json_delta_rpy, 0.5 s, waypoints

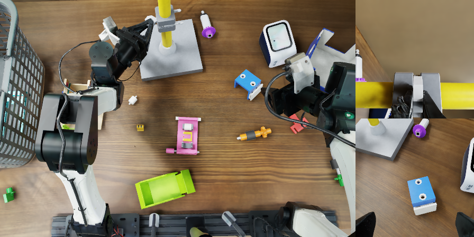R 345 -221 186, 64 41 -65, 49 -87 -6, 78. L 536 113 180, 82 -58 0, 0 0 100, 8. Camera 44 41 903, 29 0 -96, -2 -100 0

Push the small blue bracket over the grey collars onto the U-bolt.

{"right": {"position": {"x": 24.6, "y": -5.0, "z": -50.2}, "rotation": {"roll": -14.5, "pitch": 15.0, "yaw": 7.4}, "grip": 0.76}, "left": {"position": {"x": 1.0, "y": -4.0, "z": -0.9}, "rotation": {"roll": -0.3, "pitch": 0.5, "yaw": -0.2}, "grip": 0.00}}
